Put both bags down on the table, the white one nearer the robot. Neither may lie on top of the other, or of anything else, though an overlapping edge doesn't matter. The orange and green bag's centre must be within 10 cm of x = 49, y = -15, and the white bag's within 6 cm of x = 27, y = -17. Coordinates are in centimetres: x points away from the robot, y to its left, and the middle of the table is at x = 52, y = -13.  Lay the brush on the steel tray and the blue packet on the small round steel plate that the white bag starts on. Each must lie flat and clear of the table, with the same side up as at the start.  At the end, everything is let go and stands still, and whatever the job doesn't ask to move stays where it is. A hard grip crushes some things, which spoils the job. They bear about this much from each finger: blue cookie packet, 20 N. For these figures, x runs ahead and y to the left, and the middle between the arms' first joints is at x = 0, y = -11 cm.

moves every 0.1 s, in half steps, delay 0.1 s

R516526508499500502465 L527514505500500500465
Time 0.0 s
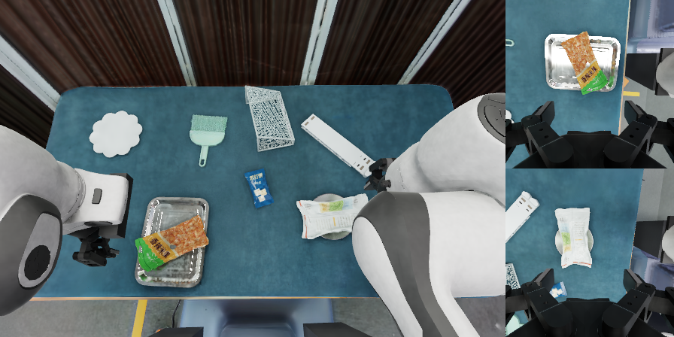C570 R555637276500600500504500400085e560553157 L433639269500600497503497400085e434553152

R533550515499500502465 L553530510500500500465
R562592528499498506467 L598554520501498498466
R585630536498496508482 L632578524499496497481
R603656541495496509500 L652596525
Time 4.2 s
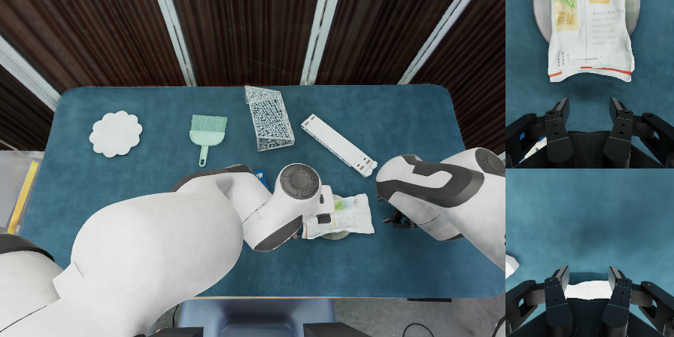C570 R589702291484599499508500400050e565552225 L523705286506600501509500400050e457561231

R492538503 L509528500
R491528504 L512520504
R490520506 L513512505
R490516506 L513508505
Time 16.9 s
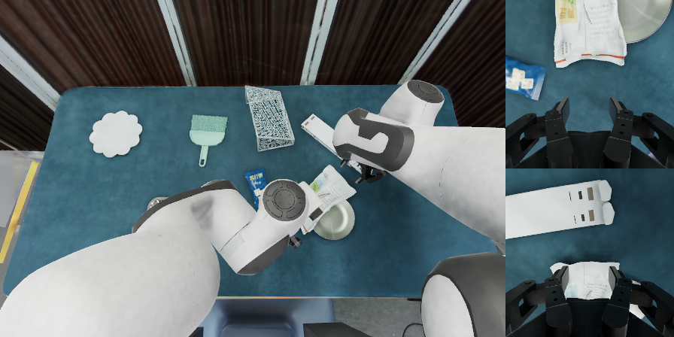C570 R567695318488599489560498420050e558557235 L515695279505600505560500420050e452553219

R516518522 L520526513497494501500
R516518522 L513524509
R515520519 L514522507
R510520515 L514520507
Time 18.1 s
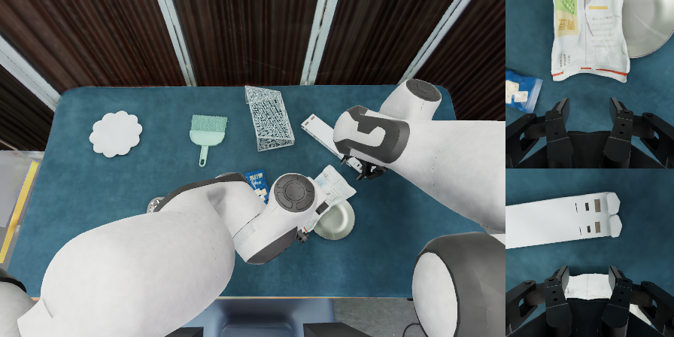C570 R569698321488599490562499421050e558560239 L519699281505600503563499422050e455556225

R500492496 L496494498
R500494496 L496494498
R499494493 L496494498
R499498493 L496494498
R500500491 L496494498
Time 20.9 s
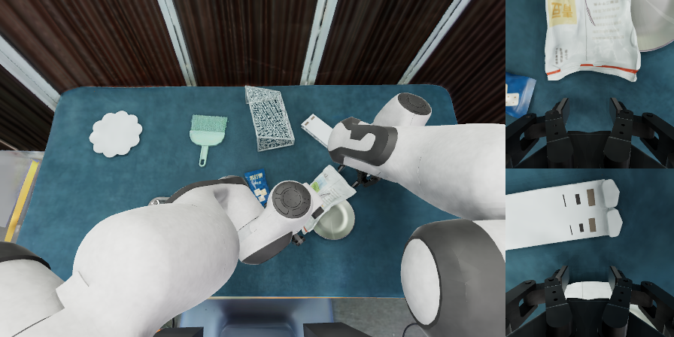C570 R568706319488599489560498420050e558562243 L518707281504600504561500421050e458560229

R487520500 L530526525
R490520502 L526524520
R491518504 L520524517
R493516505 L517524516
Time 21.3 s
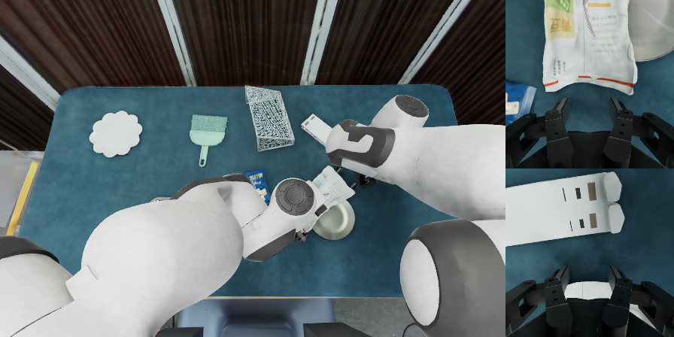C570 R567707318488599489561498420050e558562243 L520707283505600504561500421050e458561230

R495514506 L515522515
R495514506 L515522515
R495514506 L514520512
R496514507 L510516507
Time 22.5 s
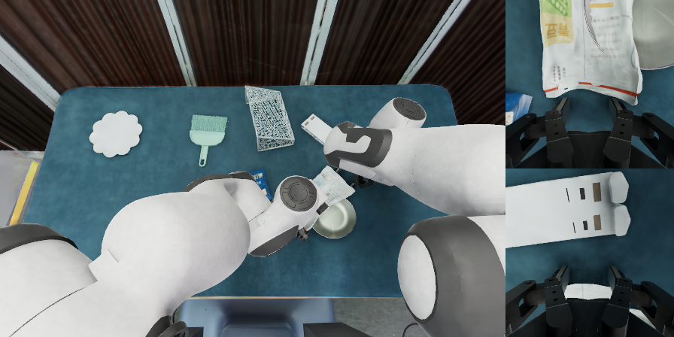C570 R567709319489599491561500421050e558563244 L522710284504600503562500421050e460563233

L505494503
L505494503
R496498498 L504494502
R497498496 L504494502
R497498496 L504494502
R497498496 L504494505
R497498496 L504494505
R497498496 L504494505
R497498496 L504494505
R497498496 L504494505
R497498496 L504494505
R497498496 L504494505
R497498496 L504494505
R494498495 L513494509
R494498495 L514494512
R494498495 L514494512
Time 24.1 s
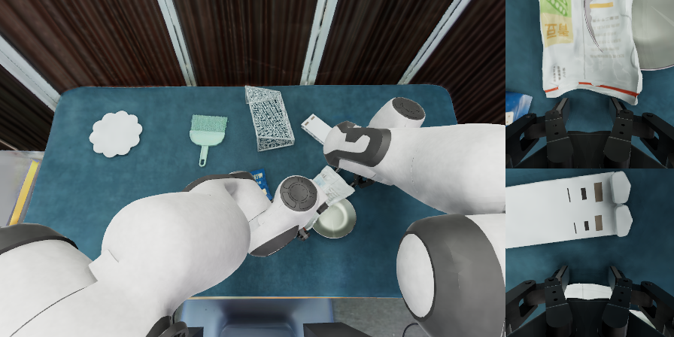C570 R567709319489599490562500421050e558564244 L522710284504600503562500422050e460563233

R494498495 L514494512
R494492495 L514490512
R494488495 L515484510
R492476494 L517474511
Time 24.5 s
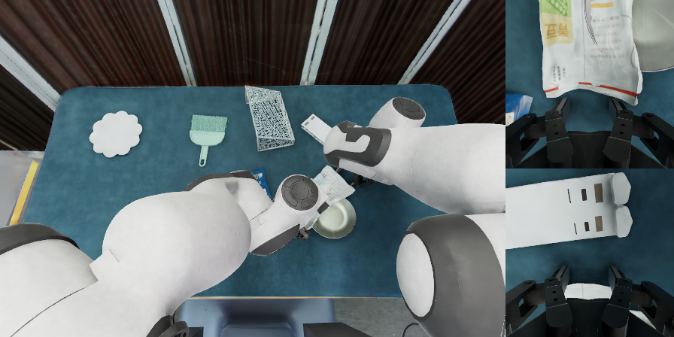C570 R567709319489599491562500421050e558564244 L522710284503600502562500422050e460564233

R493466492 L517464511
R492454489 L516452508
R491442486 L517440507
R491446482 L516442504
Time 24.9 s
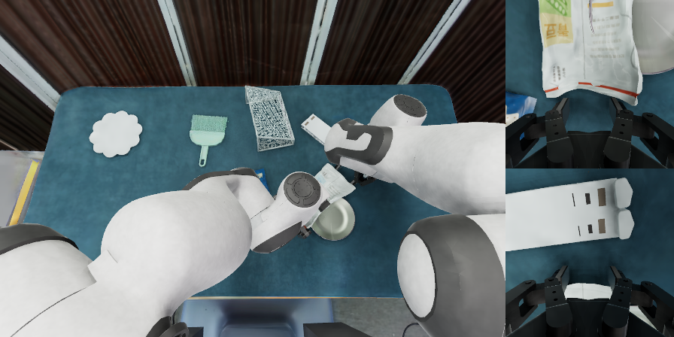C570 R567707321488599491561500421050e558563244 L522708286502600503562501422050e460563233

R492454480 L515450501501502494500
R491466479 L513462500501502494500
R492476477 L513470500501502494500
R491480475 L513476498499502493500
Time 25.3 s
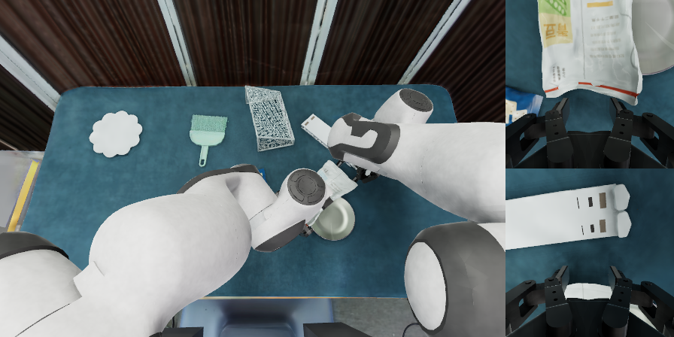C570 R567704321487599492561501421050e558562242 L522705286501600503562502422050e459562231

R491482475 L513476498500502491500
R491482475 L513476498500502491500
R491482475 L513476498500502491500
R491482475 L513476498500502491500
R491482475 L513476498500502491500
R491482475 L513476498499502493500
R491482475 L513476498499502493500
R483468468 L505462491499502493500
R476454460 L498448483502502492500
R458446437496506498500 L475440466502506492500
R444442414496512498500 L453436453502512492500
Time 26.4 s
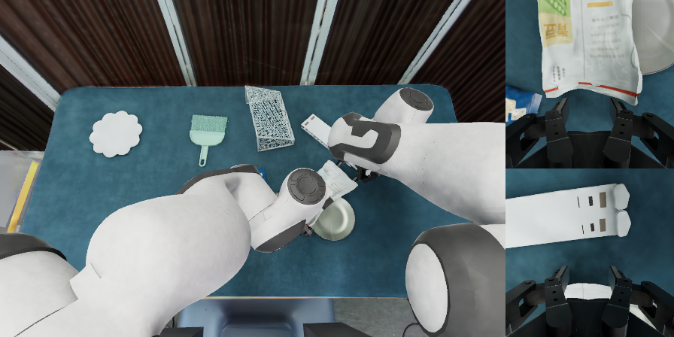C570 R566702321487599491562501421050e558560240 L522704285502600503563501422050e458560229

R445452415497512496500 L453444455501512494500
R438460404497514496500 L444454452503516495500
R437470397499518497500 L440462450504520493500
R446478406500516496500 L450470458504520493500
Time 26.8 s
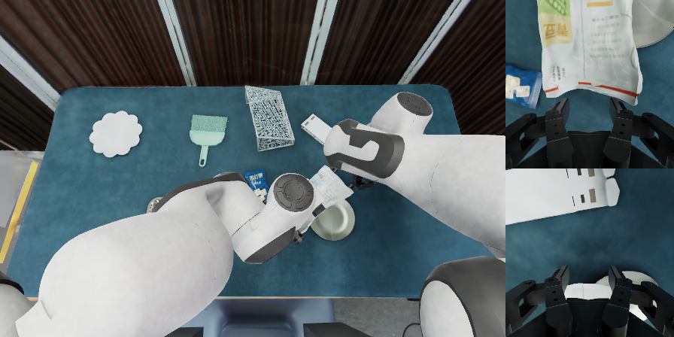C570 R561698313486599490557500418050e557556234 L515700280501600501559500419050e454556224

R444482400502520496500 L447474459505522491500
R441484397502522496500 L444476460505524491500
R447484407504520497500 L453476469505522491500
R442484404504522497500 L449476469506524492500
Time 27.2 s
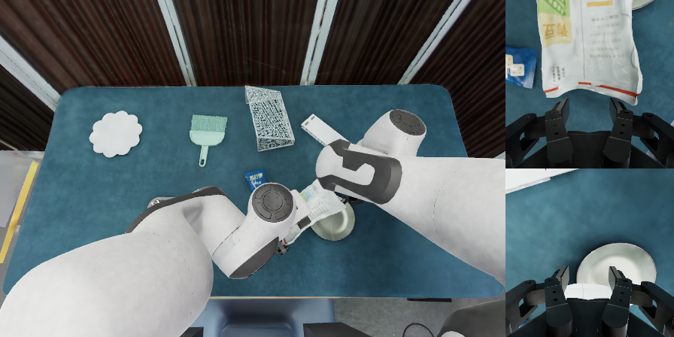C570 R556698303486599490550498413050e557553227 L506699274502600499551498414050e451552218

R438482399504526497500 L447474468508526493500
R443484411504522500500 L456474472508522493500
R438484407504522500500 L452474470508522493500
R436484403504524500500 L451474469510524494500
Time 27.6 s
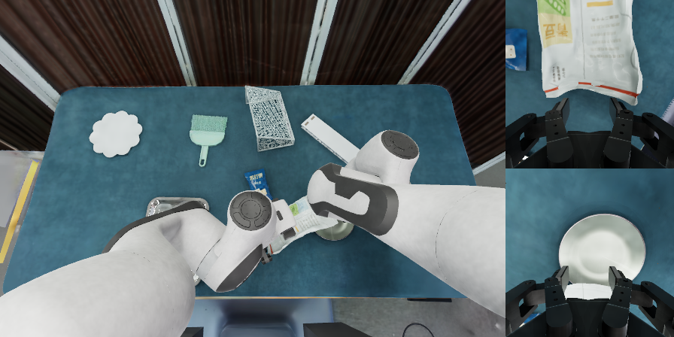C570 R550698291486599491539497408050e557550219 L498699269503600498540497408050e448550213

R439484409504522500500 L458476473510522494500
R434486407504522500500 L454478471510522494500
R431488403504522500500 L451478468510522494500
R436488412506520501500 L457480471512520495500
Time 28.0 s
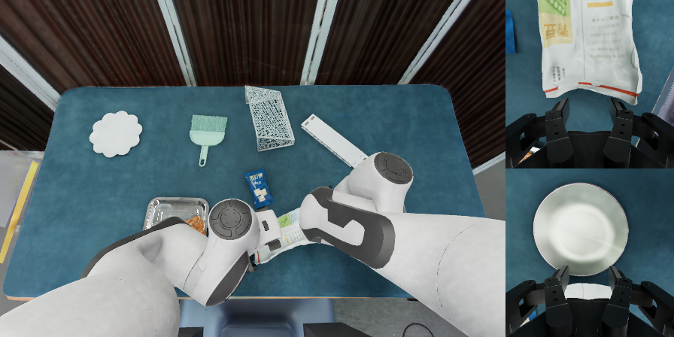C570 R544698281485599492529496404050e556548213 L490700264504600496530495405050e447548208

R435498416507518499500 L459490471512518495500
R439506423507514499500 L462498473512516495500
R441510431505512498500 L467504476512514495500
R452508445505508498500 L477500483511512497500
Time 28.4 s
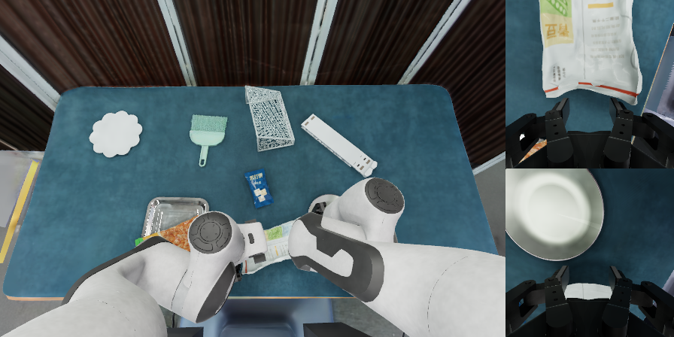C570 R539700272485599494522497402050e556547209 L484701260504600497524496403050e446547204

R461512462504506500500 L490506493511508497500
R470516475 L501508498509504496500
R477518483 L506512501509504496500
R481522488 L508518502506502497500
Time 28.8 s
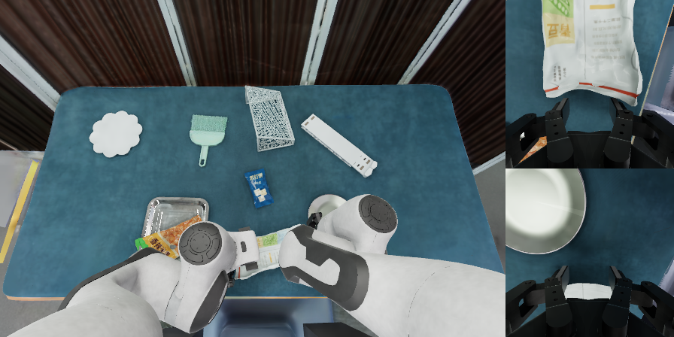C570 R536702267484599496517499402050e554547209 L480703257504600499521498402050e446547205

R482522491 L511520501505502496500
R481524492502496496500 L511522501
R481522497502494496500 L512522504
R479522500502494496500 L511520506
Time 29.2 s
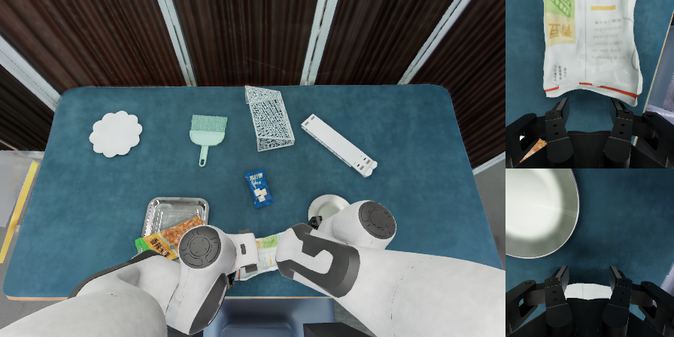C570 R536706266484599496516499401050e552548212 L480706257505600499520498402050e447548209

R478516502502494496500 L512516507
R480510503502494496500 L515510506
R480506503 L517504507
R480502503 L519500508
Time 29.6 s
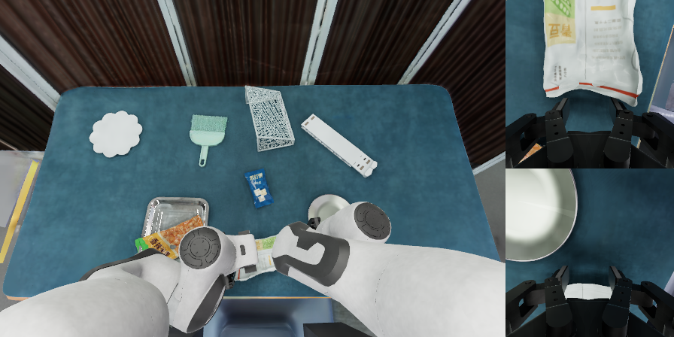C570 R536708266485599495517498401050e550549215 L480708257505600499520498402050e447549212

R480500503 L519498508
R478498502 L519498508
R478498502 L517498507
R478498502 L517498507
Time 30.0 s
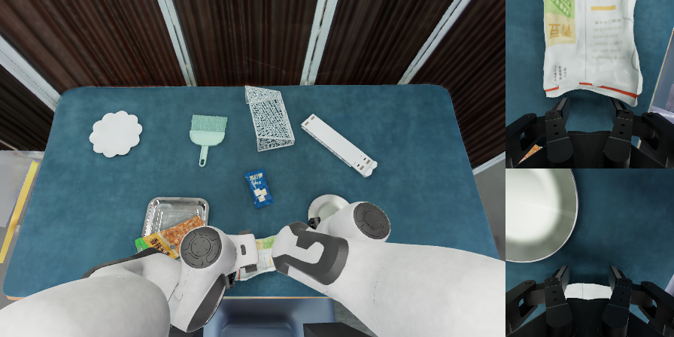C570 R536708266485599495517498401050e550549216 L480708257505600499520498402050e447550212

R478498502 L517498507
R478498502 L517498507
R478498502 L517498507
R478498502 L517498507
R478498502 L517498507
R490500502 L504504502504500500500
R504500502 L491512500
R509498500 L483510498503500506500
R516494499 L476506494502498510500
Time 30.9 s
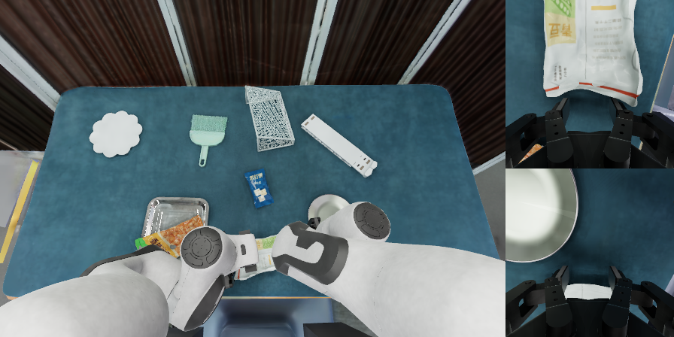C570 R536708266485599495518498402050e550549216 L480709258504600500518499402050e447550213

R518484500 L474496489499496511500
R522474500 L474488484496498512500
R523454503 L475468483495498509500
R521434507 L475448483496498507500
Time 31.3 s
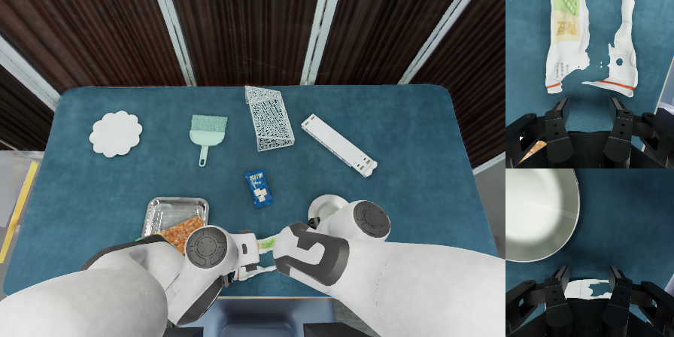C570 R537708266486599494521497402050e551548214 L478709259499600500519500402050e447549211

R510416516506502501500 L465426489497496505500
R499404527508500502500 L457410491
R480418546511478501526 L419420512488490496535
R466438566512456499526 L382438531481484490535
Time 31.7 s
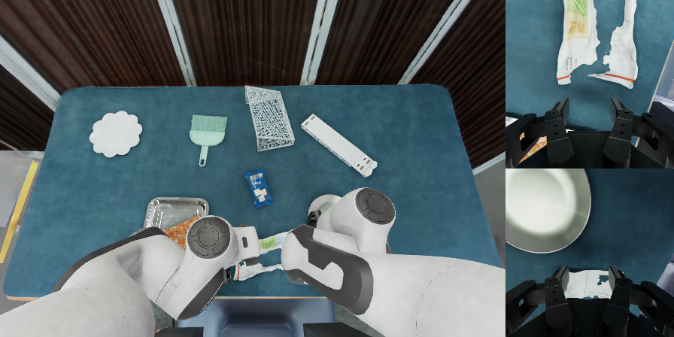C570 R536698269485599493526497403052e555546207 L475700261496600498521499402051e443547205

R457462577513438498524 L353464547472478485534
R457482581512428495512 L344486556468474483522
R461498579510424494500 L361506549470476484509
R462508577508422493500 L387520542473480488500
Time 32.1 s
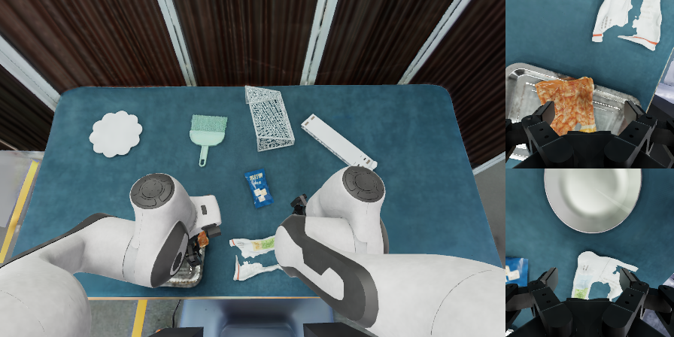C570 R529693278487599494553502415076e555546205 L456693271502599488530488406085e437546202

R464512574506422492500 L432542521478488491500
R464510574508422493500 L469556504484494492500
R464506574508422493500 L497550489488498493500
R464504574511422492500 L506536480492500494500
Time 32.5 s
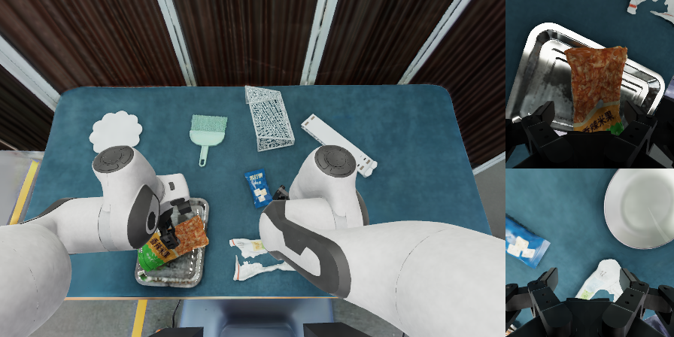C570 R523693286491599493582503443076e552548213 L443697278506598480537479409085e436548210

R463502575511420492500 L508520481495500493500
R462500577511420492500 L509508482497500492500
R460500581510422494500 L509504482497500492500
R460500585510422494500 L508504480497500492500
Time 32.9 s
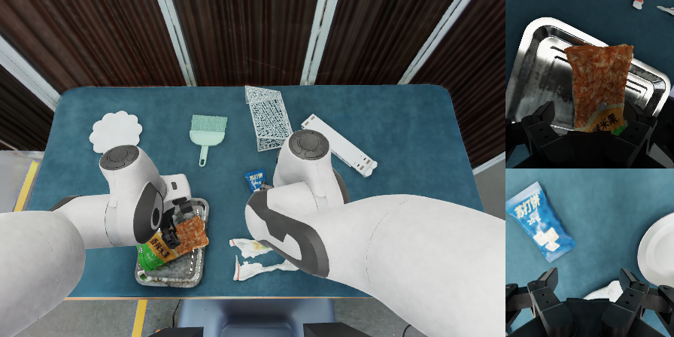C570 R516694295496600494598503482076e548551220 L443700278506597478536477410085e437549215

R456506592510424494500 L507504479498498495500
R453510597511428492500 L502504479
R466524582510448494500 L499502481
R477536565507468495500 L497500489
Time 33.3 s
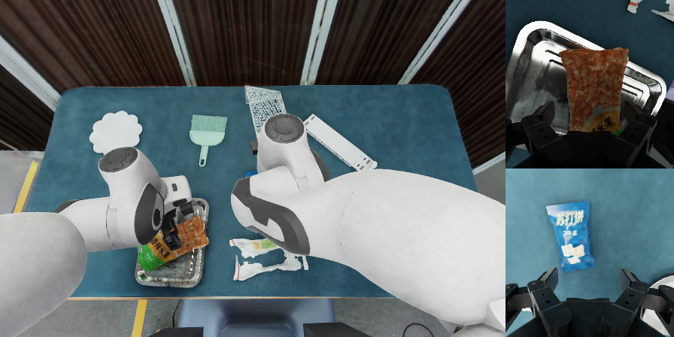C570 R508695306499600497597502524076e545555228 L444700276508597477536475410085e437549215

R495530545506484497500 L497496496
R503516533506492497500 L499494502
R507502529508496497500 L501494503
R508490527510498498500 L501494503
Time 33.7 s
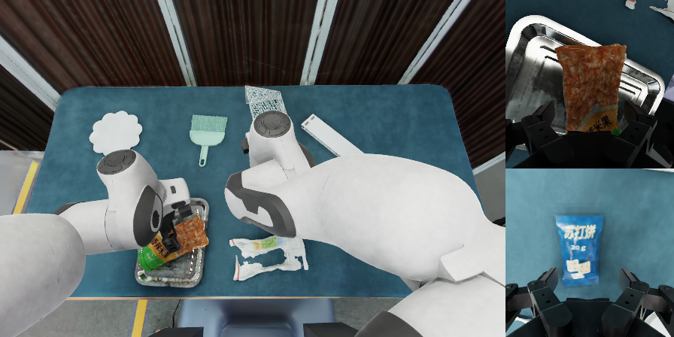C570 R506701308500600495595502530076e542558234 L444701275509597477537475410085e437549215

R508486527511498497500 L502494501
R509488525511498497500 L502494501
R508488523508500497500
R509492514505502498500
